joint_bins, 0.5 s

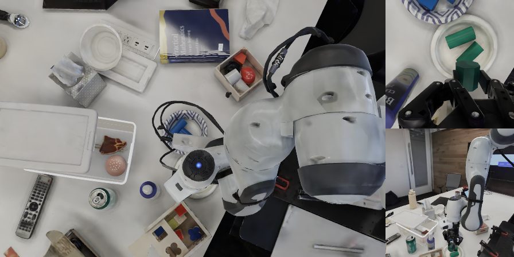R joints 19 30 2 -148 -14 178 -70, 374 180 106, 1 1 -100, -97 -26 -1, 37. Camera 355 257 1264, 7 -19 -98, -93 -38 0

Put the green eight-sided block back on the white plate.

138 132 124 136 160 125 174 2
